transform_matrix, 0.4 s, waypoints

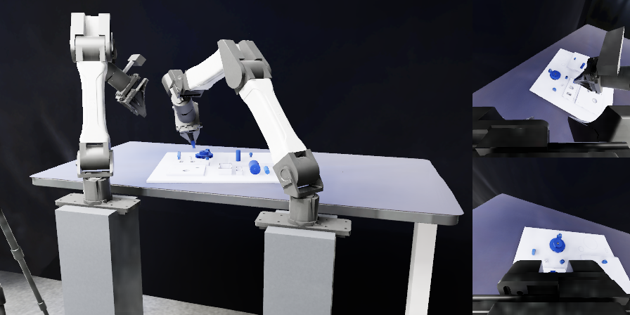R 405 156 86, 79 15 -60, 29 -95 15, 9. L 388 334 171, 53 -55 -65, -71 -70 2, 73. Camera -881 -338 343, 94 25 -22, 26 -97 0
right matrix: 0.544 0.290 0.787 0.405 0.288 -0.946 0.150 0.156 0.788 0.146 -0.598 0.086; gripper: 0.009
left matrix: 0.462 -0.714 0.526 0.388 -0.454 -0.700 -0.552 0.334 0.762 0.017 -0.648 0.171; gripper: 0.073

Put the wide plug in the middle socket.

right matrix: 0.563 0.275 0.779 0.400 0.299 -0.947 0.118 0.153 0.770 0.166 -0.616 0.054; gripper: 0.000
left matrix: 0.461 -0.710 0.533 0.387 -0.448 -0.704 -0.551 0.333 0.766 0.015 -0.642 0.172; gripper: 0.074
